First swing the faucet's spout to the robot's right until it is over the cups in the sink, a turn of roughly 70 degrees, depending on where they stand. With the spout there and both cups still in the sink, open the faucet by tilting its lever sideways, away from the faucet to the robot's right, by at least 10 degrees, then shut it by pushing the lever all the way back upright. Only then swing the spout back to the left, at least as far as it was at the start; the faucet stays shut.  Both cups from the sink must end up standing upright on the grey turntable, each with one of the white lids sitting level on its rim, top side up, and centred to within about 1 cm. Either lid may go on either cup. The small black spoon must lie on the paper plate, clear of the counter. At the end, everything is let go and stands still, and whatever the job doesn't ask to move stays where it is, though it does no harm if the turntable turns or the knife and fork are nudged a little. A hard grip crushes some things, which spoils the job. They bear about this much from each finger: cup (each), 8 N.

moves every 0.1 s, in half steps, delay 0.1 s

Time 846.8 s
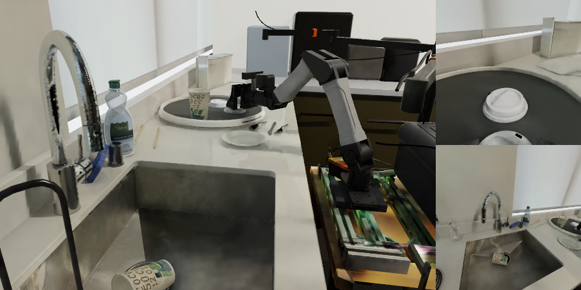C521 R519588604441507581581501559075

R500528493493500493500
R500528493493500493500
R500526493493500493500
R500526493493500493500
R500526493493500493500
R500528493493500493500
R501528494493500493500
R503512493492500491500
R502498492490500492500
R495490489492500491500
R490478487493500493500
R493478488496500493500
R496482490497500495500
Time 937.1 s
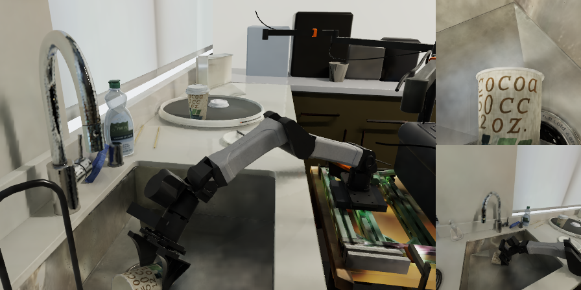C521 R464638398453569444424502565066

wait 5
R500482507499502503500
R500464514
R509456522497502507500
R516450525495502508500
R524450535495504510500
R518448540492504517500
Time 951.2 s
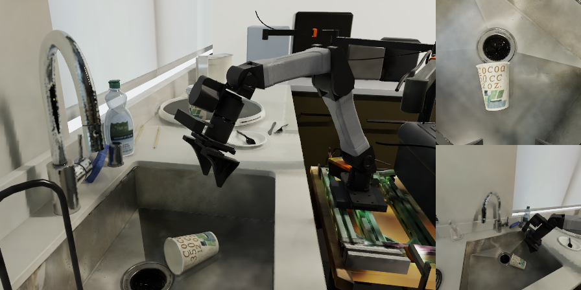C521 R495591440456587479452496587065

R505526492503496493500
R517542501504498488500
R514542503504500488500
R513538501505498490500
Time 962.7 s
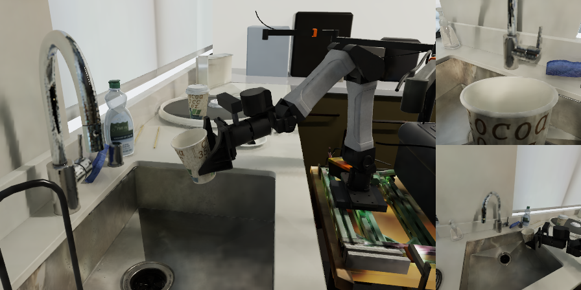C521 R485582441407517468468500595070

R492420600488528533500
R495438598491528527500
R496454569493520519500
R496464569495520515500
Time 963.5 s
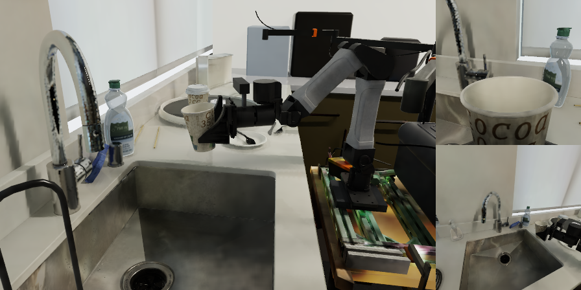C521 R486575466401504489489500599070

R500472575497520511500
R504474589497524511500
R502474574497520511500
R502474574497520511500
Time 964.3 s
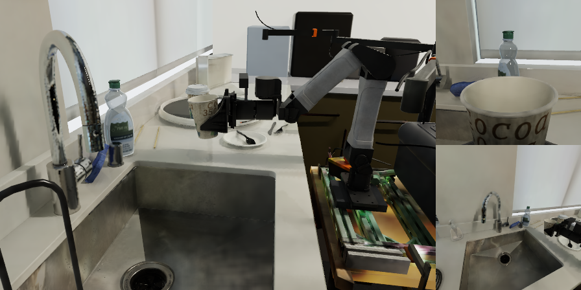C521 R489574493401501511511500599070

R504472571499518513500
R507474583499520510500
R506476570499516510500
R510478572499518510500
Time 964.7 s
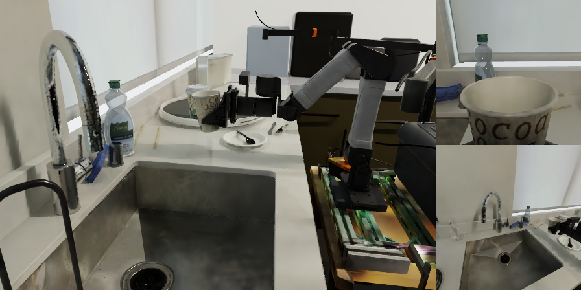C521 R491573505402500521521500598070

R510480572499518510500
R514480583499520510500
R510484569501516509500
R513486570500516507500
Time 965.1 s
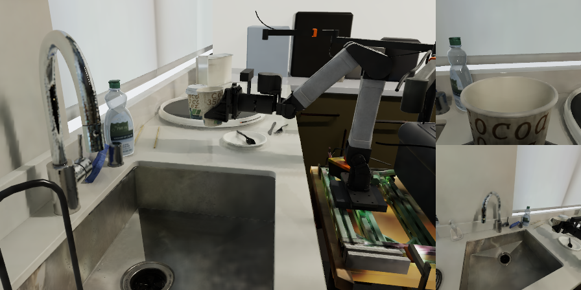C521 R494572517405498531531501595070

R515490569500516507500
R516492570500516504500
R521494579500520504500
R524498579500520504500
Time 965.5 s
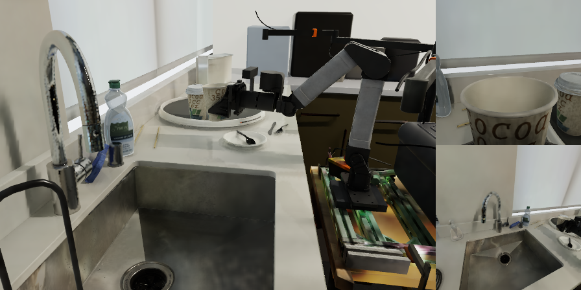C521 R498572528408497540540501592070

R522498573500518504500
R524500577500518504500
R528504579499520503500
R525506574499518503500
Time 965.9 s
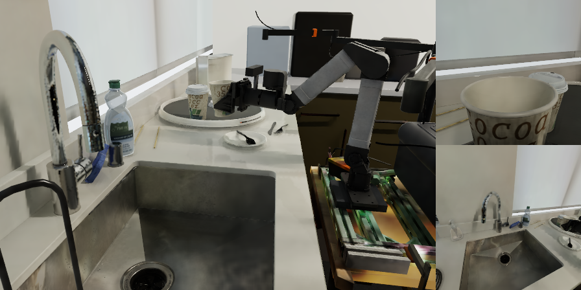C521 R503571539413496549549501587070

R526508576498518501500
R525508578498518501500
R522508576498518501500
R519508583499518503500
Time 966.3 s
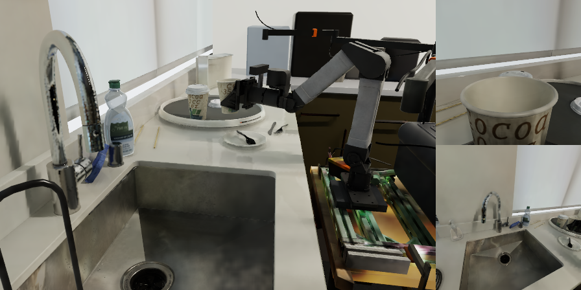C521 R510572551419497559559501581070

R514504586500518504500
R506496577503514505500
R491492569505512508500
R478490563506508510500
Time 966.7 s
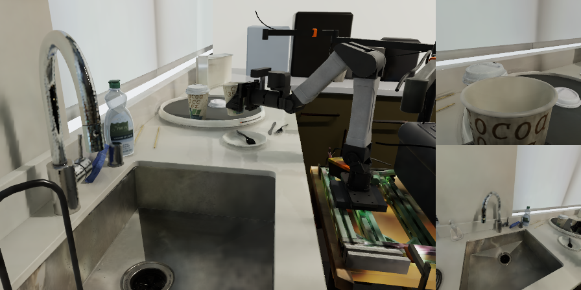C521 R515577560424500565565501576070

R469498560506506510500
R468504555505504508500
R470502547505504508500
R475492535505502508500
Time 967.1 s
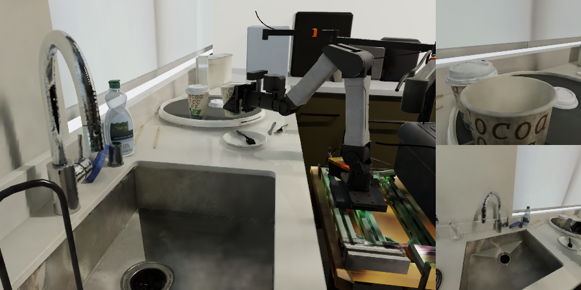C521 R512581567426500567567501574070

R477486531505502508500
R477486531505502508500
R476490534505502508500
R478498533504502507500
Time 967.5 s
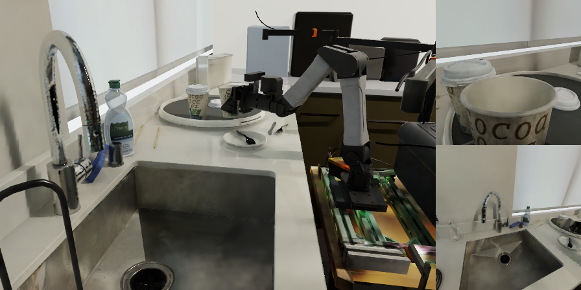C521 R510581569426499567567501574070

R480502532503502505500
R480500532503502505500
R479494530504502507500
R482490528504502507500
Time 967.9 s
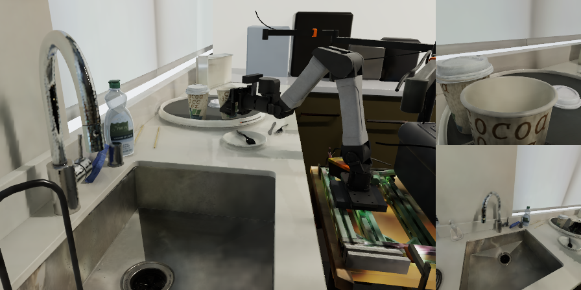C521 R509584570426500567567501574070

R484488524504502507500
R488488522504502507500
R488488522504502507500
R487488520504502507500
R487488520503502505500
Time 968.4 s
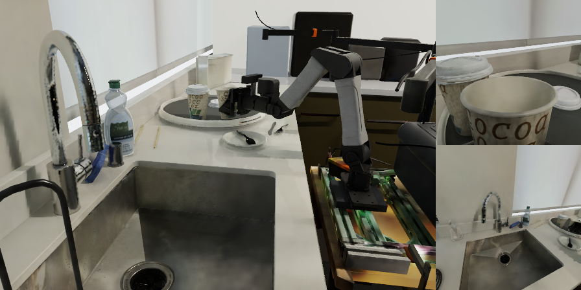C521 R508583571426499567567501574070

R489490516
R495494510
R499498506
hold
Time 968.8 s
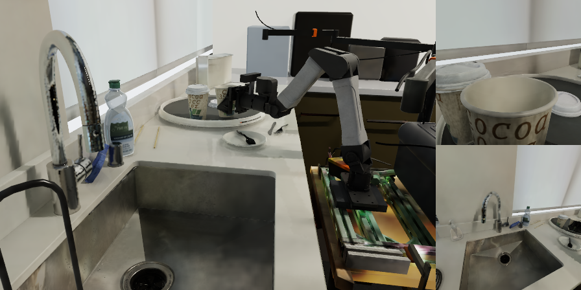C521 R507582573427497568568501574070

hold
hold
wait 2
R501504502501500502500
R498506501
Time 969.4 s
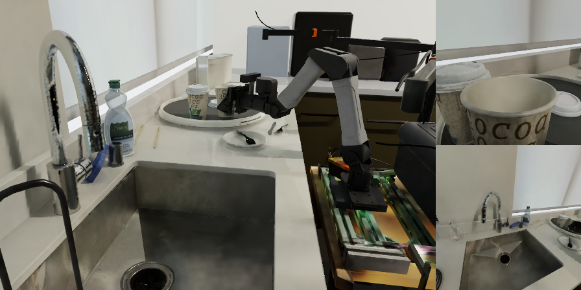C521 R507582573427497568568502574070

R500512500
R500516500
R501512497
R500514496
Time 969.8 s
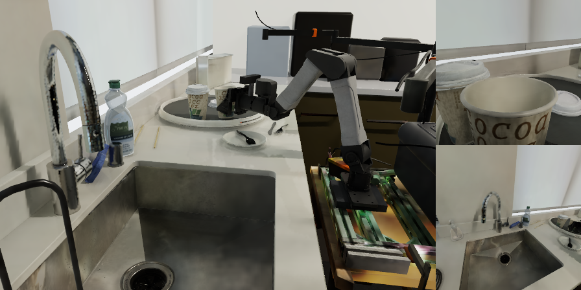C521 R506584574427496568568502573070

R497518492
R497520492499498498500
R499520491
R502514492
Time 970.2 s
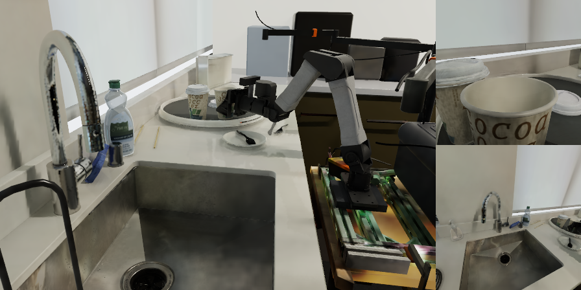C521 R506585574427496568568502573070

R501510490
R501512490
R500512488
R501512490
R503512493
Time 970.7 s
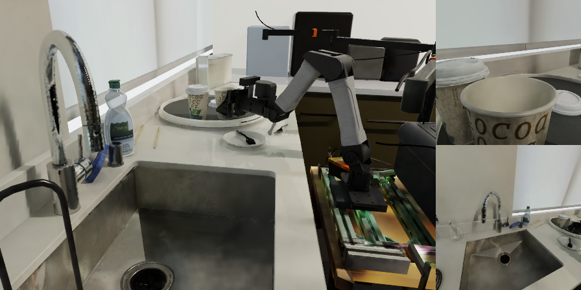C521 R506585574427495568568502573070

R504512495
R502510496
R502508496
R501508497
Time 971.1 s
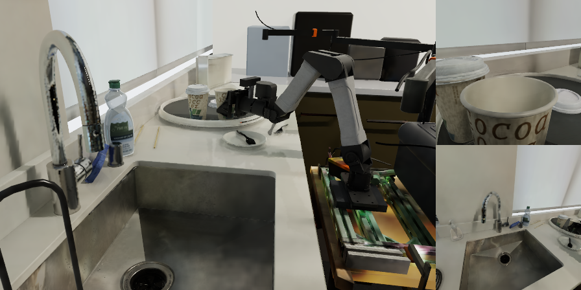C521 R507585574427495568568502573070

R501506497
R501506497
R501506497
R501506497
R501506497
R501506497
R501506497
R501506497
R501506497
R501506497
R499506498498500497505
R499506498498500497505
R500504500
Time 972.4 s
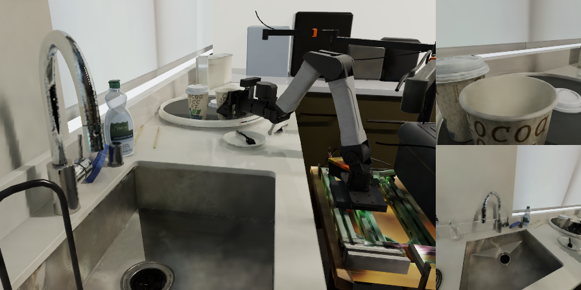C521 R507587573427498568568502573073

R498492501
R497480502503500505500
R495478503506500506500
R495478503506500506500
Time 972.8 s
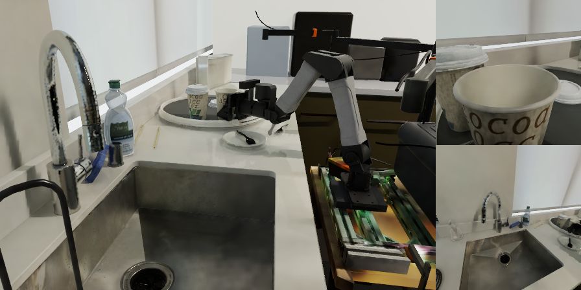C521 R507589573427500568568502573073

R497478502506500506500
R497478502506500506500
R497480502504500507500
R497480502504500507500
R497480502503500505500
R497484502
R497488502
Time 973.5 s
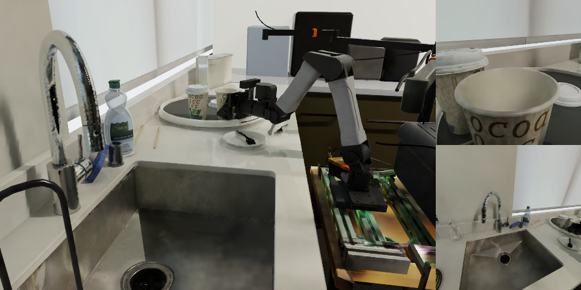C521 R507588573427498568568502573073

R497488502
R497490502
R498490501
R498494501
hold
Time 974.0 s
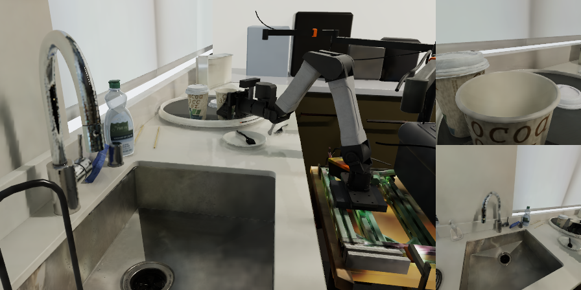C521 R507587574427498568568502573073

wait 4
R511496491
R522492482
R532490473
R540500463
R550516455
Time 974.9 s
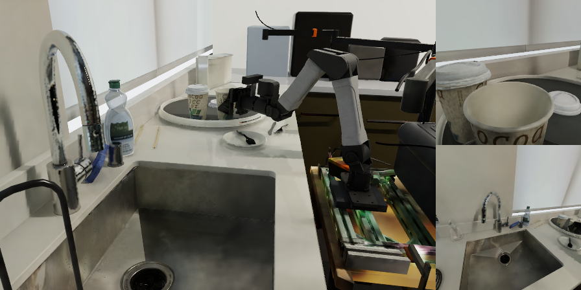C521 R509581571427494568568502574073

R557524448496500493500
R567532449493500493500
R572532453492500491500
R578530485487506487500
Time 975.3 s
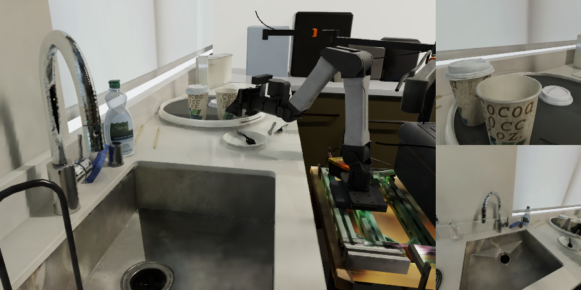C521 R518581563427496568568502574073

R582532515485510483500
R576542531481510481500
R574558536476510477500
R567564536472508475500
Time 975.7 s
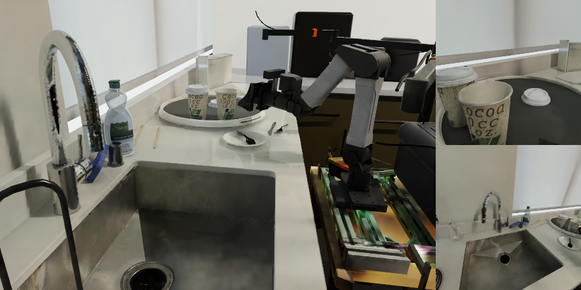C521 R528577567432495573573502568073

R567556539473508476500
R564538550477508479500
R560526554481508481500
R556524552481506481500
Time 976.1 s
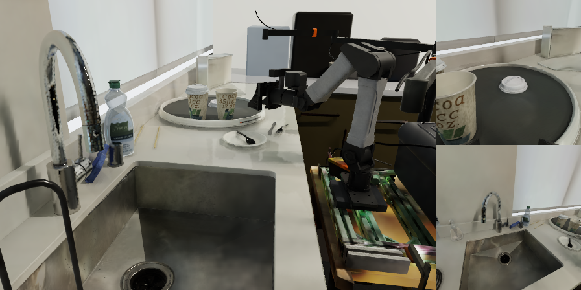C521 R540579577439506579579502561073

R533528560479502482491
R511536566478496481491
R496548557478494481500
R476570553475488478500
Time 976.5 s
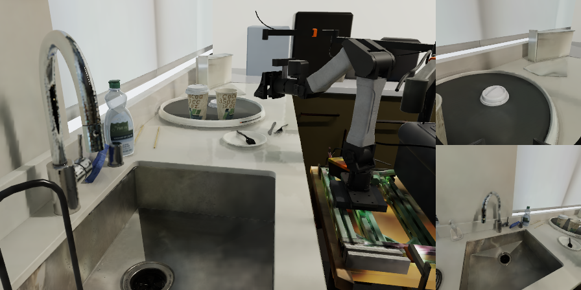C521 R543571589442506581581501558066

R461586548472486478500
R463582542473486479500
R461578543473486479500
R460576549473486479500
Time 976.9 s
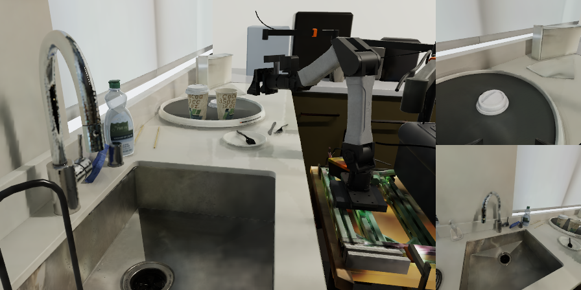C521 R537573598439513578579501562065

R465574543476486480500
R465578543477488482510
R468582536476488480510
R469578541477488482506
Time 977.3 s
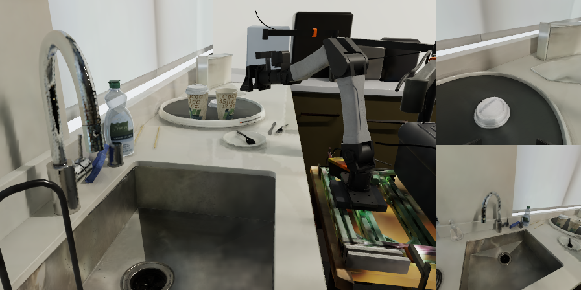C521 R530571607437517575577501564075

R476578527478488483500
R482578516480490484500
R485578514480490484500
R485576517482492486500
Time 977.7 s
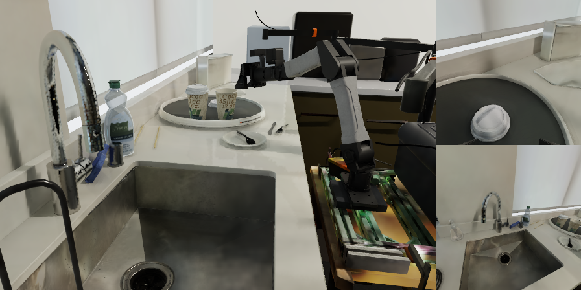C521 R527570612435519574575501566075

R486576516483492487500
R489576512483492487500
R489578509483492487500
R489576509484492486500
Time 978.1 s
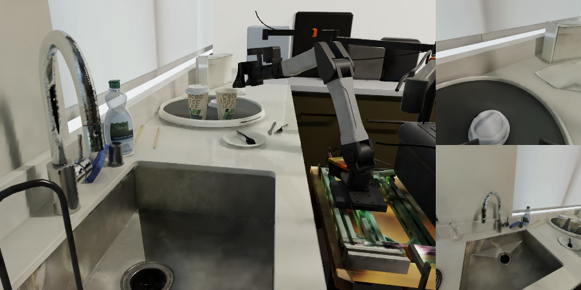C521 R524570616434519573574501567075

R489576509484494486500
R491576508484494486500
R493578504484494486500
R497580499484494486500
